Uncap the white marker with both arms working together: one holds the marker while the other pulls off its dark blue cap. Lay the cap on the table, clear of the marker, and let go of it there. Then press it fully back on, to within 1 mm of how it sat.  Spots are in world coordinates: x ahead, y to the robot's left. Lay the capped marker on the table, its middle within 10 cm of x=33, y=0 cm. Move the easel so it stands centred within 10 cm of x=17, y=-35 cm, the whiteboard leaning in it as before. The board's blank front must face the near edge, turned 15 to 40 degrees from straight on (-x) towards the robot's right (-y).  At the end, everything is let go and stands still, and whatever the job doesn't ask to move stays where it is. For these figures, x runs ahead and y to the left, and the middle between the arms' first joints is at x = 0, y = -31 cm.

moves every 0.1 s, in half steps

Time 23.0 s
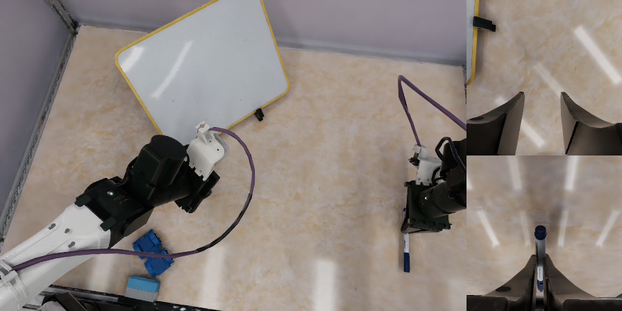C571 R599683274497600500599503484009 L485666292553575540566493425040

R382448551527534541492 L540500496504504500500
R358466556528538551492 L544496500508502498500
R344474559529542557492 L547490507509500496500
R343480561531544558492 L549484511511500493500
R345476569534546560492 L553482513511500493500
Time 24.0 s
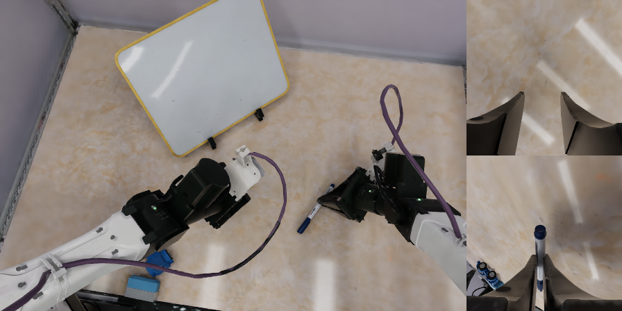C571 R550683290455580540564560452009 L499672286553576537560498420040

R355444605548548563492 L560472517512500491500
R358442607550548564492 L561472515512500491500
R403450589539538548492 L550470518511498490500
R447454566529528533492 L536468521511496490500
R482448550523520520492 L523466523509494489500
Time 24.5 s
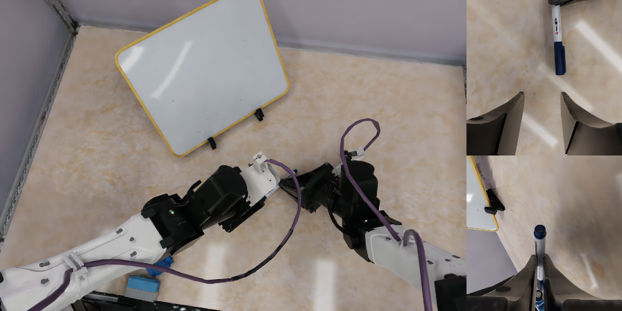C571 R529681300446559561537581454009 L505673285553576537558500419040

R496456537518514513492 L520464526509494489500
R497470521511508509492 L521466524509496489500
R496478514510506506492 L522466522509496489500
R497482510509504505492 L518468520508496491500
R496488507506502501492 L512478514504498493500
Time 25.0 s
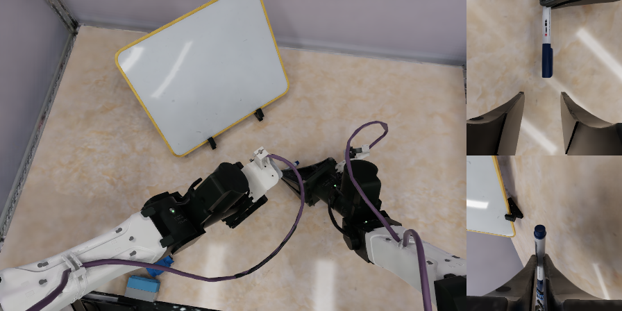C571 R529677303447553567530585457009 L507670287555573541559500420040

R496492502 L505488508
R497494501
R498496499
R498496499
R498496499
R498496499
R498496499
R498496499
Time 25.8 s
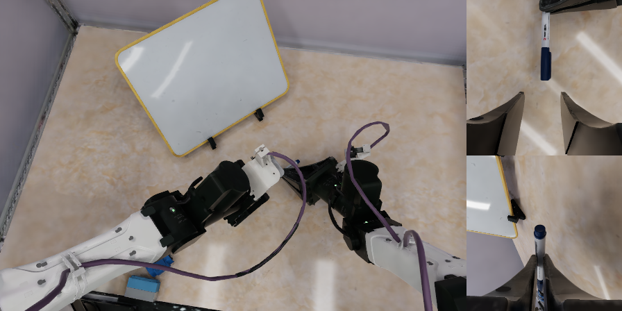C571 R529676304448552568530586458009 L508669288556572542560500420040

hold
hold
hold
hold
hold
hold
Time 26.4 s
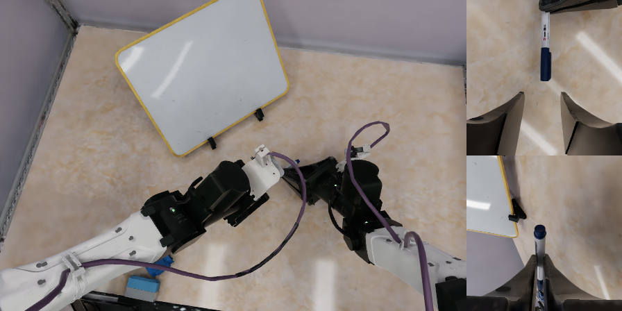C571 R529676304448552568530586458009 L508669288556572541560500420040

hold
hold
hold
hold
L505504503500500500492
L510510506501500498492
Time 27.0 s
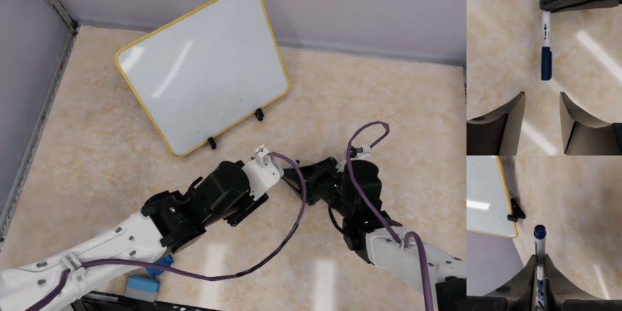C571 R529676304448552567530585457009 L508669288556572541560500420036

L520522509501502498494
L527532514
L530538516
L525526513
L525516513
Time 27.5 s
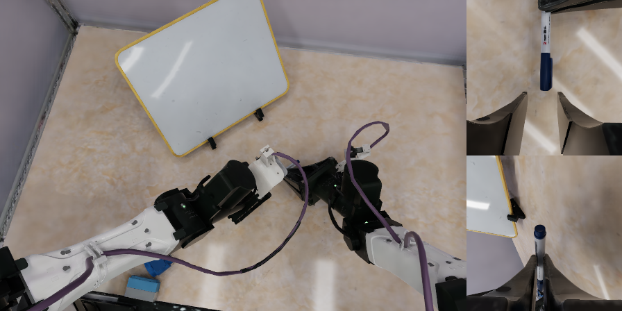C571 R529676304448552567530585457009 L510674289554574540560500420033

L527510514503502495500
L529512515503502495500
L525518513
L523520509
L523518509
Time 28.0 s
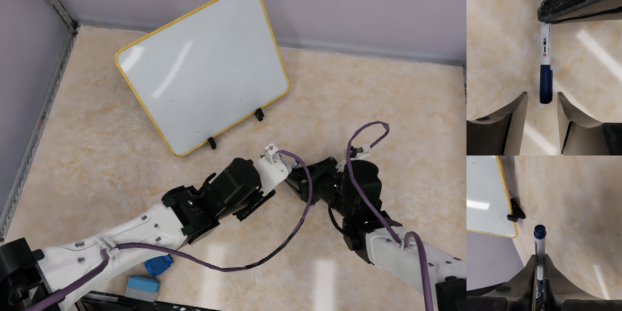C571 R529676304448552567530585457009 L512676291555573541560500420033

L521514508
L518510506
L514508504
L512506503
L513508501
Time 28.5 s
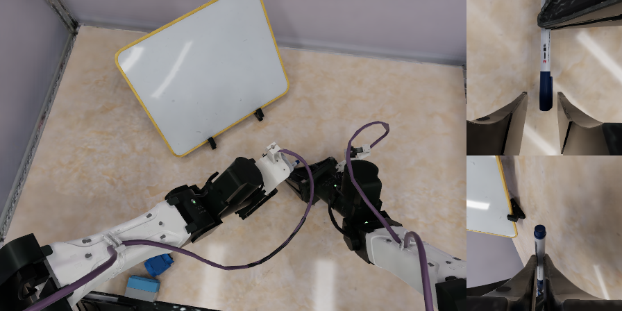C571 R529676304448552567530585457009 L514677292555572541560500420033

L512506500
L510504499
L505500499
L505498499
L502498497
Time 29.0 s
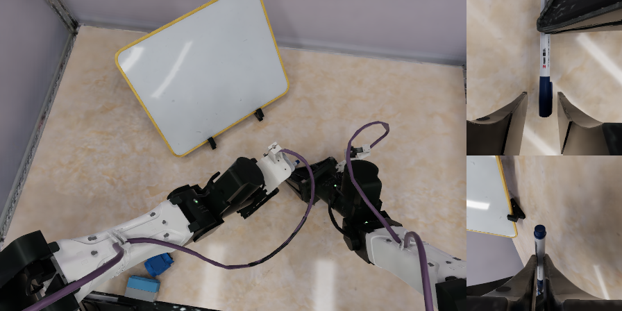C571 R529676304448552567530585457009 L515678292556572541559500420033

L502500497
hold
hold
hold
hold
L499502497499502502487
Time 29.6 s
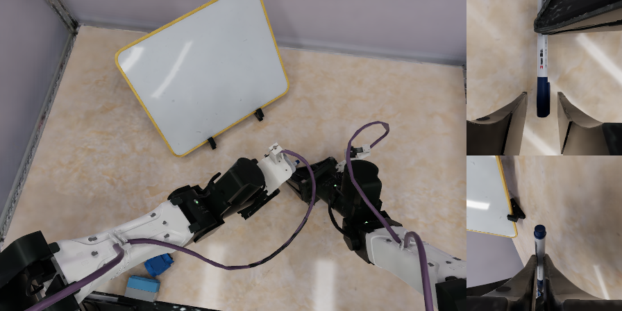C571 R529676304448552567530585457009 L515678292557572541559500419031

L499500497499502502487
L499502497499502502471
L498504496499500502479
L496506495501500503488
L496504495501500503488
L496504495499500502488
R507498509503504499492 L484514488496500507490
R516496516504508498492 L471522478494500510490
R520494521506510497492 L460528469492500514490
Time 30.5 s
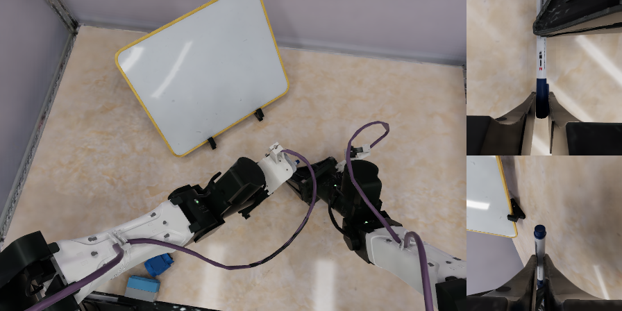C571 R529676304448552567530585458009 L515677292557571541559500419013

R523494523506512497492 L446534461491500515490
R518494520506510497492 L438528456492500514490
R517492522505510499492 L432524453492500514490
R514494515504508500492 L431516452494500510490
R505494508501504503492 L443504459498500503490
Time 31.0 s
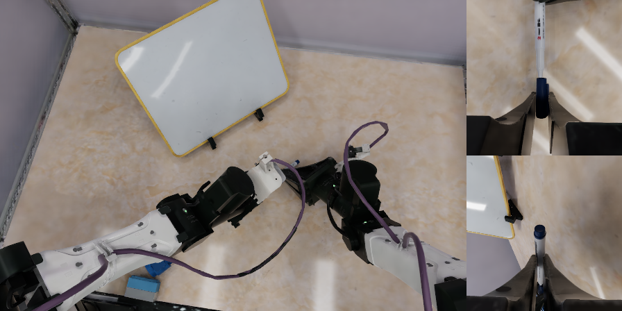C571 R529677304449553568533585458009 L508680286555574539559500419012

R501494505 L459498471
R501494503500500504492 L468492479
R500496500 L476488486505500496490
R498498499 L472490484
R498498496499498506492 L474488485505500496490
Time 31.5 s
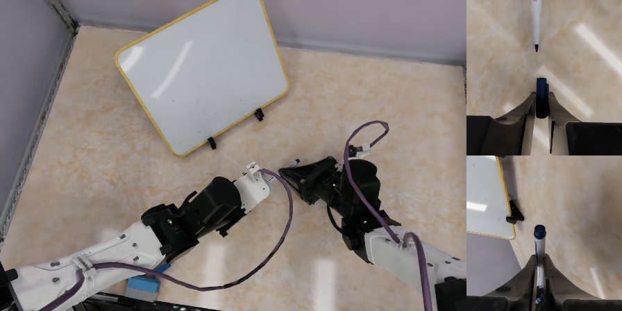C571 R529676304449553568532585458009 L503679283555574539558500419012

R498498496499498506492 L485486494506500494490
R498498496499498506492 L485488494506500494490
L483492493505500496490
L480494491
L485492494
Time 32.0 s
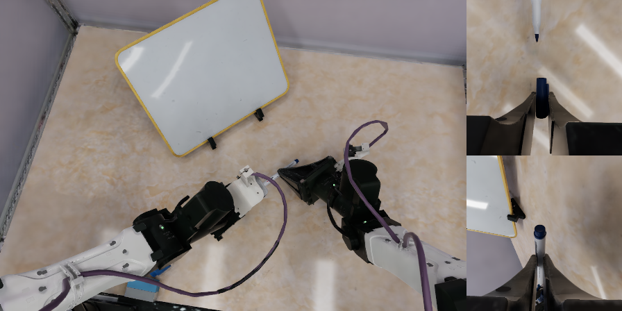C571 R529676304448552568531586459009 L501678281555573540558500419012

L490492497
R503504499 L493494500
R504506498 L493496500
R505508499 L493496500
R504508498 L493494500
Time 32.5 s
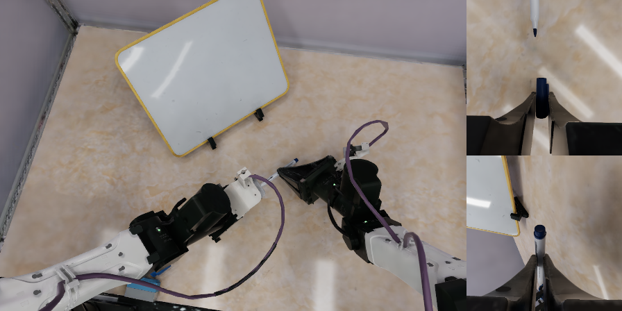C571 R528675304447551568530586459009 L500678280556573540558500419012

R504508498 L498494503
R502508497 L500494504
R502508497
R502508497
R502508497 L497504501
R502508497 L497504501
R502508497
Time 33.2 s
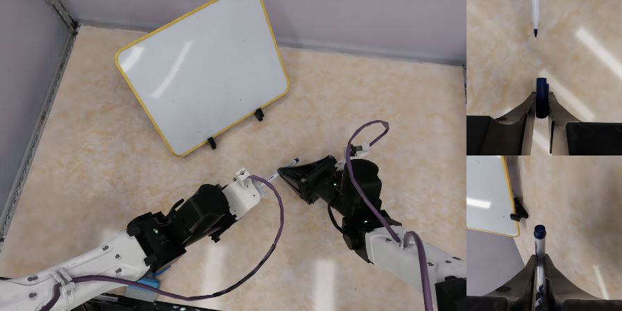C571 R529675304447551568530586459009 L500677280557572541558500419012

R500506496
R500506496
R499504497
hold
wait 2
L500518500
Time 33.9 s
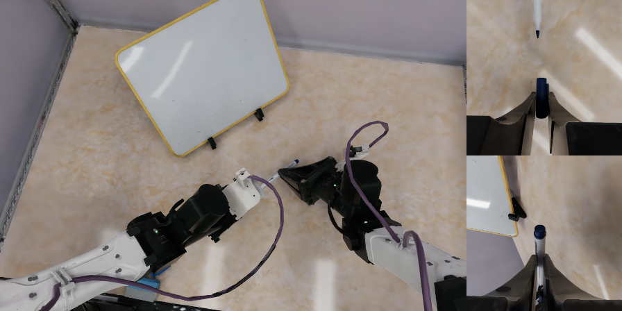C571 R529676304447551567530586458009 L500677280557572541558500419012

L498532499
L498536499
L499540502
L502530504
L506524506
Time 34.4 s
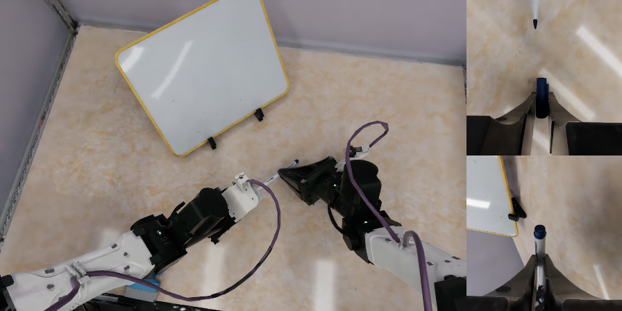C571 R529676304447551567530586458009 L500683280556572540558500419012

L505520503
L503520502
L502520501
L502522501
L502524501
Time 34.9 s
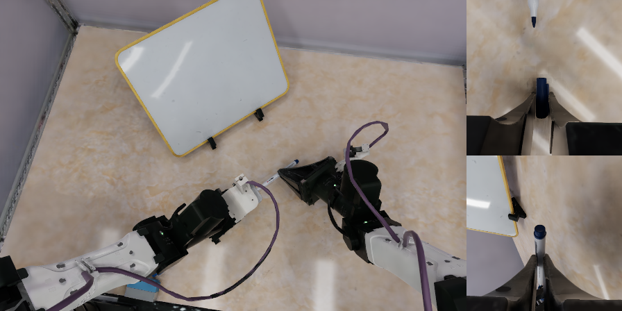C571 R529676304447551567530586458009 L500686280557571541558500419012

L502520501500500500540
L500514500500500500540
L500510500499500502540
L495514497496500502511
L497512498496500502507
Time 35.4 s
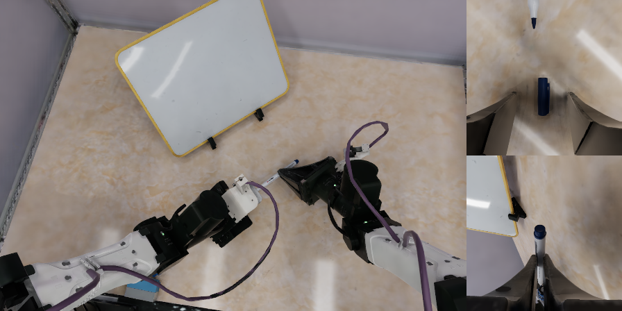C571 R529676304447551567530586458009 L500686280558570541558500419058

L497512498
L498510496
L498510496
L496510495
L496510495
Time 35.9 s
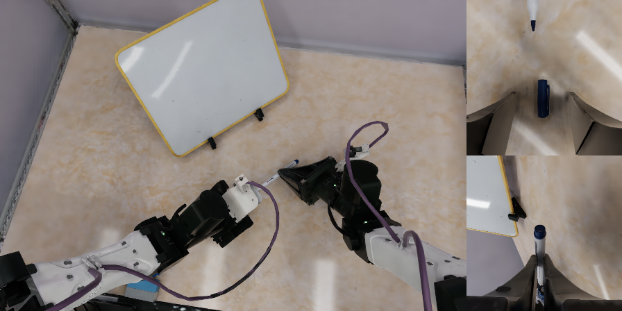C571 R529676304447551567530586458009 L501686281558570541558500418059

L494510494
L493510496
L493510496
L493510496
L494510494
L493510496
L493510496
L494510494497500505460
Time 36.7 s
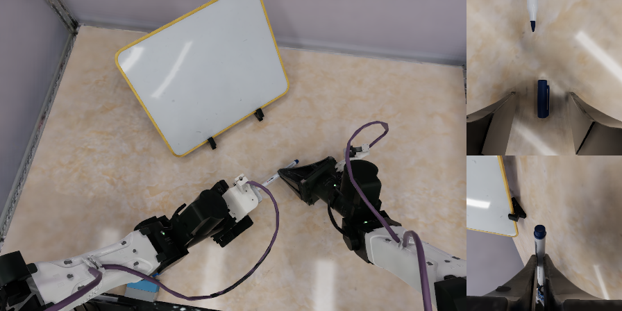C571 R529676304447551567530586458009 L501686281559570541558500418054

L493510496497500505460
L493510496497500505460
L491510495497498505479
L491510495498498508484
L490510497498498508489
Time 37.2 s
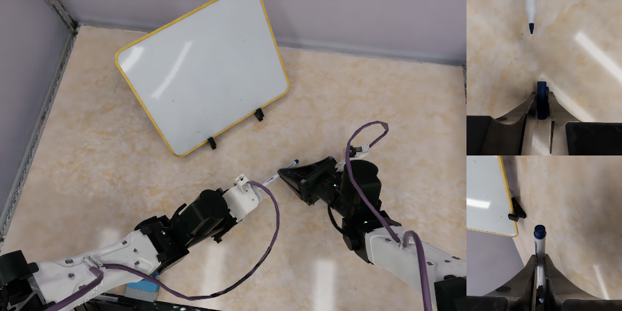C571 R529676304447551567530586458009 L501686281559570541557499418012

L490510497497498505489
L490510497497498505489
L492486498
L496462500498496503490
L498442503
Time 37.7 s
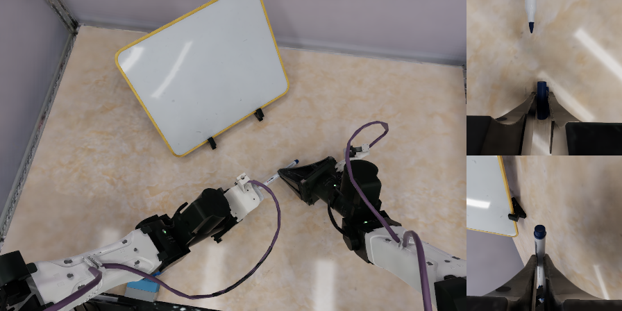C571 R529676304447551567530586458009 L501686280557572539557499418012

L502424508503494499490
L519416523506494494490
L537412536512494488490
L542424539513494487490
L540440535510496487490
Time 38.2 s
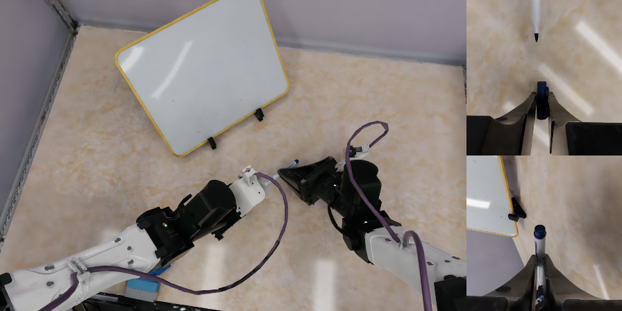C571 R529676304447551567530586458009 L502680281554575538558500419012

L535454532509496489490
L534462529509496489490
L537460529510496487490
L538456530510496487490
L536452530511496486490
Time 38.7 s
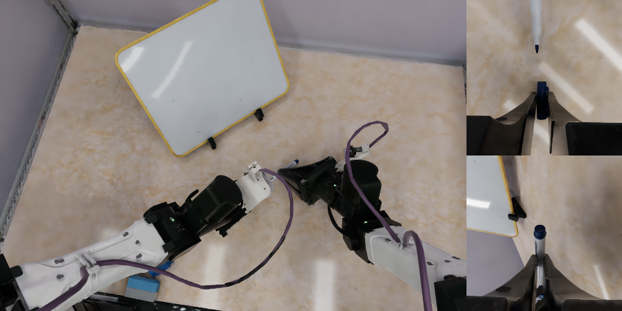C571 R529676304447551567530586458009 L504680283553576537558500419012

L532452528511496486490
L525454524511496486490
L526456522511496486490
L526454522511496486490
L526454522511496486490
L525458521511496486490
L519464518510496487490
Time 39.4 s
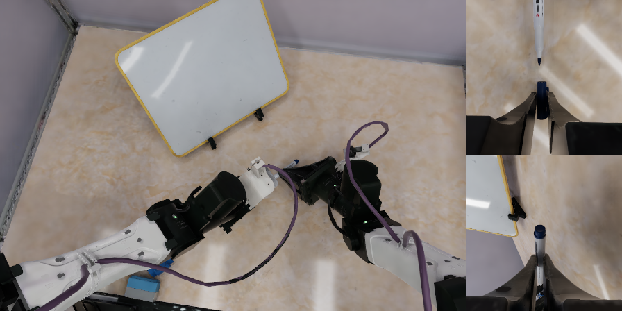C571 R529676304447551567530586458009 L506678285554574539559500419012

L513472513508498491490
L509476508505498491490
L508480507504500493490
L505488503
hold
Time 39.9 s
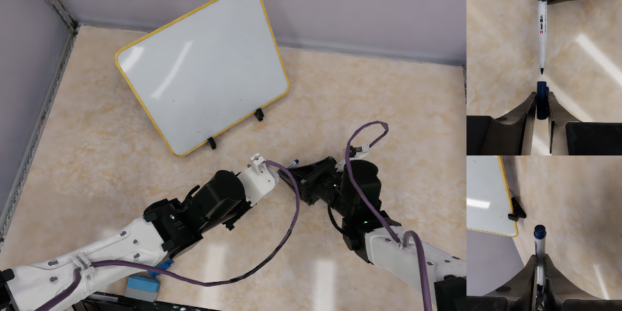C571 R529676304447551567530586458009 L507674287557570542560500420012

L499504497
L498506496
L498506496
L498504496
L498504496
L498506496
L498504496
L497504498
L497504498
L497504498
L498504499
L497504498
L498506499
L499506497
L498506499
L498506499
L498506499
L498506499
L498506499
L498506499
L498506499
L498506499
L498504499
L498504499
L498504499
L498504499
L498504499
L499504497
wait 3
R495500497
R490500494500498500492
R487500495
R483500493500494500492
R482500492
R482500492
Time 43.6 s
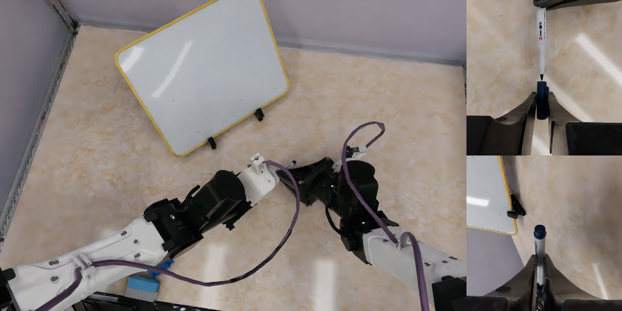C571 R527676303446551566531586459009 L507675287557570542560500420012

R482500492500494500492
R480500491500494500492
R485500491
R483500490
R484498488500500500492
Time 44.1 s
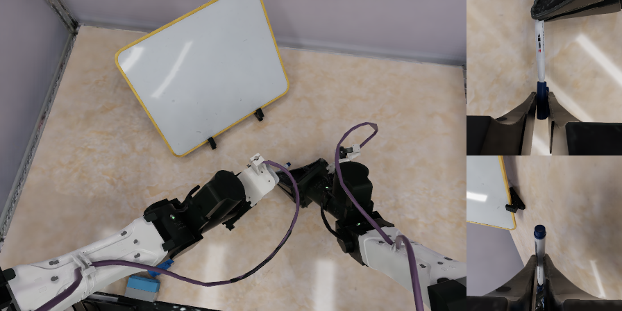C571 R524676301444552565532586460009 L507675286557570542560500420012

R486498485500504500492
R489498484500506500492
R491498483500508500492
R492494482502508501492 L505496503
R496490486502506501492 L507494504
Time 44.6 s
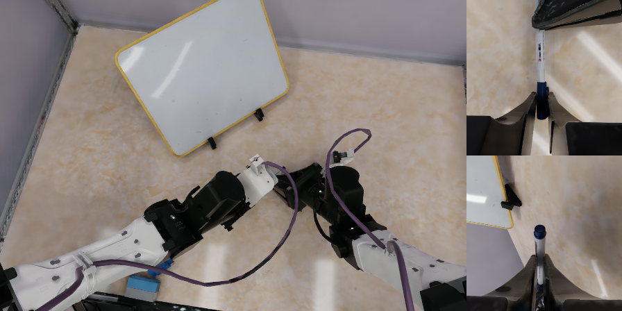C571 R521677299446553565531585457009 L506676286555572542560500420012

R499488490504506500492 L507492504
R501486494504504500492 L510490503
R501486494 L508492502
R501486494 L508490502
R501488494 L507492504
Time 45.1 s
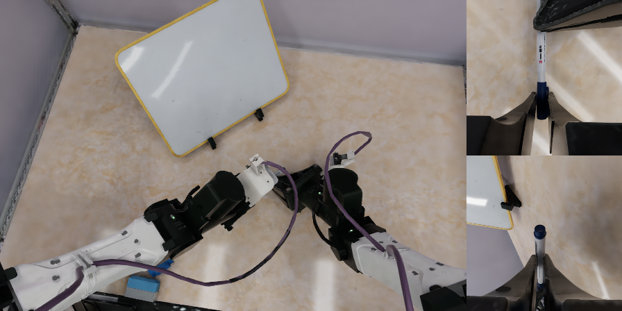C571 R521677299447553566531585457009 L506676286556571542560500420012

R501488494 L507492504
R500492496 L506494501
R499496497 L502496501
hold
hold
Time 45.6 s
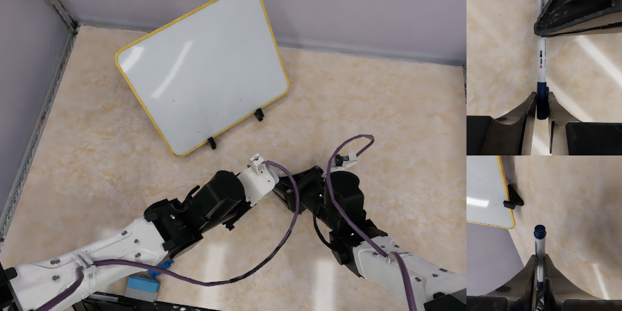C571 R521676298447552567531585458009 L507675286557570542559500420012

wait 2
R481500482498490503492 L513480510506498494490
R463502464494484506492 L527462521511498486490
R452504451490476508492 L540444531518498478490
R442506438487470511492 L552426542523498472490
R440506432486466512492 L559414546527498467490
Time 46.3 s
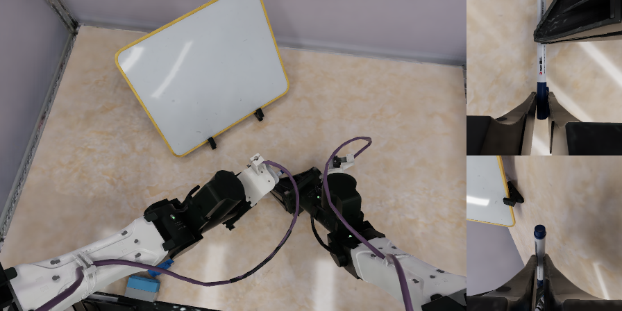C571 R520676297447552567531585458009 L507675287558570542560500420012

R440506425485462514492 L565404552529498463490
R437506421483460513492 L568398554530498462490
R432506418482458515492 L570392555532498458490
R434506419482458515492 L570392555532498458490
R434508419482458515492 L570394555532498458490
R434508419482458515492 L570394555532498458490
R434506419482458515492 L570394555532498458490
R447506436485468510492 L555416544526498469490
R457504451489474507492 L543434537520498474490
R464504458491478507492 L539444532517498480490
R471504467492482505492 L530456527514498485490
R476502474494486503492 L525464521512498488490
R480502479495488504492 L518472517508498491490
R484502484496492502492 L514478515507498492490
R487502487496492502492 L512482512506498494490
R490502489497494501492 L508486510505498496490
R492500493497496501492 L505490508504498498490
R495500497500498500492 L501494505503498499490
R498500499 L498498503502498501490
R499500502500500500492 L497500501501498503490
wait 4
R499500502500500500537
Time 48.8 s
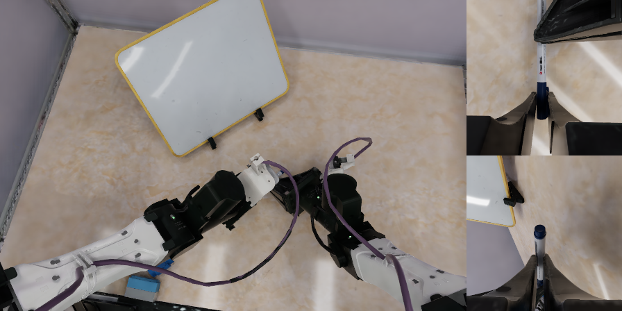C571 R520676297447552567531586458011 L507675286558570542559500420012

R499500502500500500537
R499500502500500500532
hold
hold
hold
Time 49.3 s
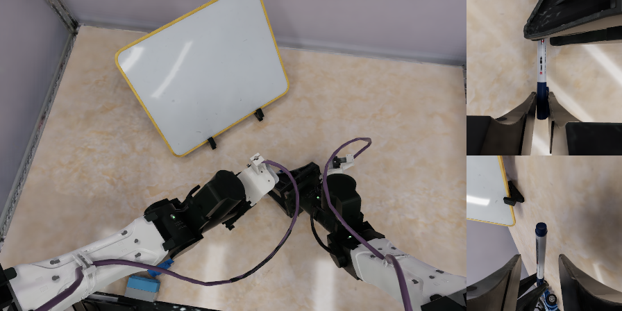C571 R520676297447552567531586458045 L507675287557571543560500420012

hold
R512490488 L479496499
R521480475 L456494500500502500490
R541474466498502496500 L427490498500504500490
R558478457495504492500 L403492496499506502490
R574488458491506488500 L391498491496508502490
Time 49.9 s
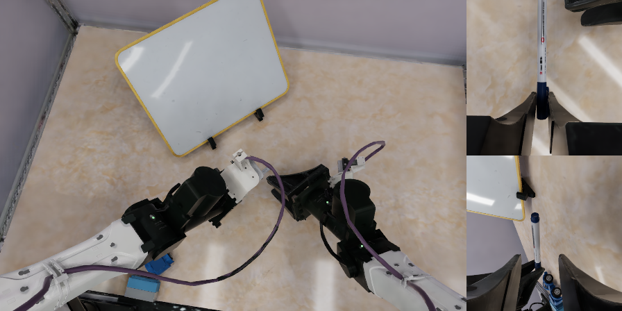C571 R524668295448549570529587461045 L499671288557569545562501421012

R559510463489504487500 L423508485495512504490
R564520463484502484500 L424514479494514506490
R572526464482504480500 L420516474494516506490
R592524462481506477500 L402516473492516505490
R571522466485504482500 L420514478494514503490
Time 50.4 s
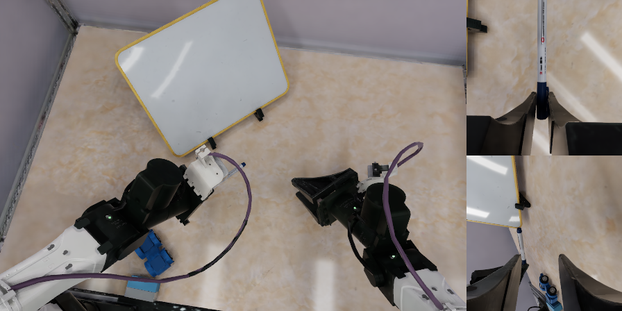C571 R539664293458553573533585458045 L481668289557569546562501421012

R569524462483502481500 L427512478494516503490
R569530457480502479500 L427518471492518505490
R585526458478504478500 L409520465491520504490
R567520465483504481500 L426520468491516504490
R566514467485502482500 L430518468492518502490
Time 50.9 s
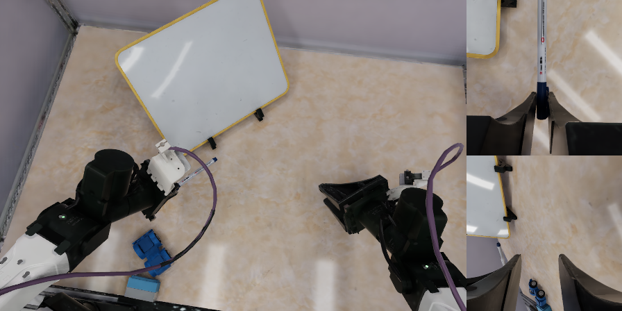C571 R551665289466561572538579451045 L468666290556569545561502420012

R568510468485502482500 L433524465490520501490
R587502470486506480500 L417526463490522501490
R565496480489502484500 L434524466490518501490
R562492478489500484500 L443530462491522499490
R564496475487500483500 L443534462490524497490
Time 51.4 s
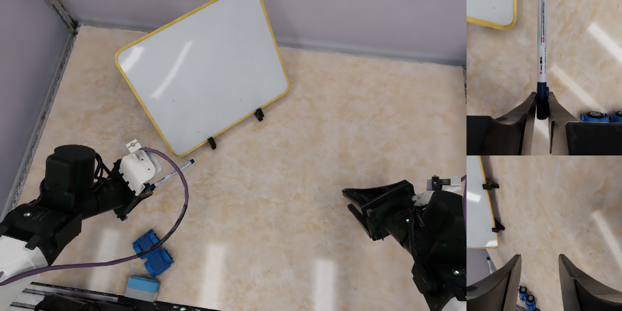C571 R564664286476567571542573446045 L454666290556571543558503419012

R583496470488504481500 L427534466491522495490
R590492470489506479500 L420542471491520495490
R587490470489504479500 L430548468492524493490
R585490471486502480500 L437546472494526490490
R556494475488500486500 L465530477497522489490
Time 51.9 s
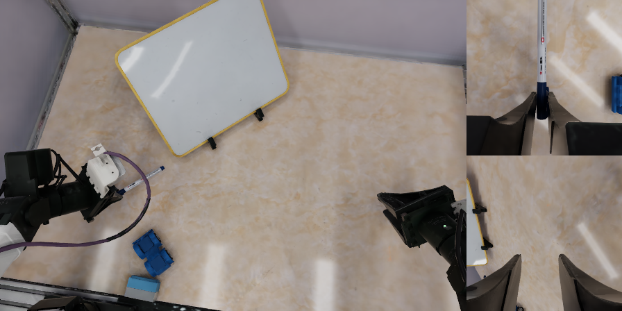C571 R581661283491571570546565440045 L435673288555574539557500418012

R557494474488500486500 L466524482501522487490
R561498471488500486500 L467522490504522486490
R575496472488504486500 L457526491504520486490
R563494479489502487500 L465524489502516485490
R532502484491498492500 L485520486504516486490
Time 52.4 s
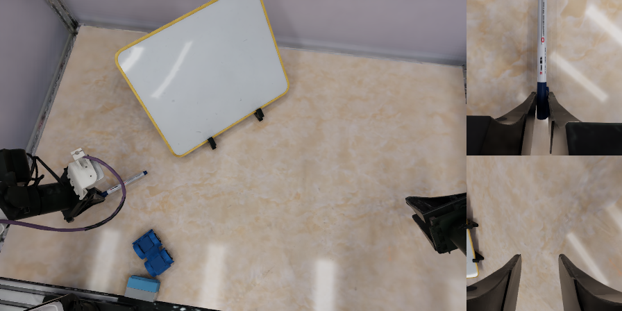C571 R593659281500573569549560436045 L424679288557574535552500415012

R511510486490496497500 L495518488505514484490
R504514486490496501500 L497518489503512483490
R503512488490498501500 L497518489501508482490
R504512489490498501500 L505510491503508483490
R503510490492498502500 L515506490503506483490
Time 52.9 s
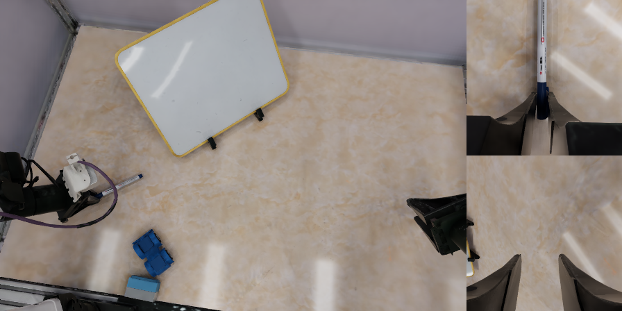C571 R594659280500574567550558436045 L420683288559574533549501413012

R505508491493500500500 L519508491503506483490
R503502495 L521512489500504484490
L521518489500502484490
L519518488500502484490
L520516486500502484490
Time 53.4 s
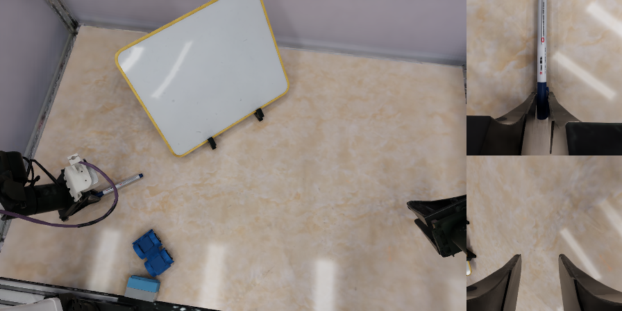C571 R594660279499576565550556435045 L419685290559574534547502412012

L523514481499502483490
L524510479499502483490
L525508478497502482490
L526508476497502482490
L524508475497502482490
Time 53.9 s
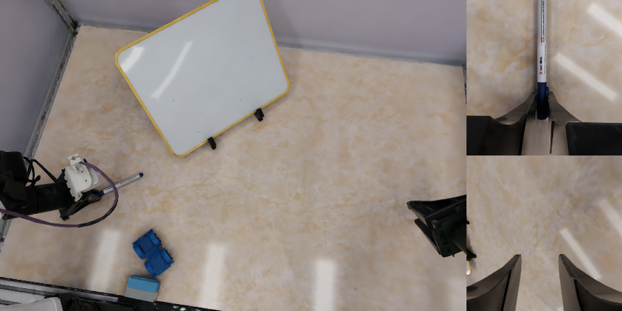C571 R594660279499576565550556435045 L420686290560573534547502412012

L523508477496500484490
L519504483496500486490
L512500491498500492490
L508500495
L502500497
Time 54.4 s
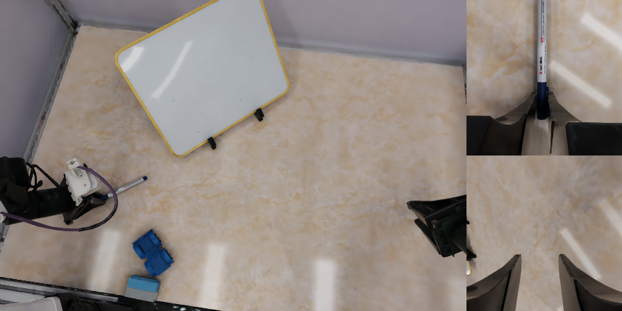C571 R594660279499576565550556435045 L422686288564569534547499412012

hold
hold
hold
L499500497499500502534
L499500497499500502534
L498500499499500502531
